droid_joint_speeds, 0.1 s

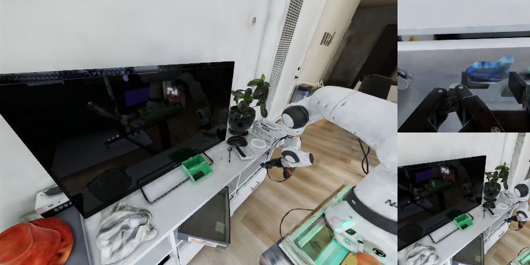R joints -14 83 -24 -92 137 125 -152, 498 -304 -140, 67 11 -73, -16 99 0, 54. Camera 49 577 684, 74 -40 -54, -47 -88 2

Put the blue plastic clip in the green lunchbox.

[0.04, 0.03, -0.03, 0.01, 0.02, 0.00, 0.03, 0.84]
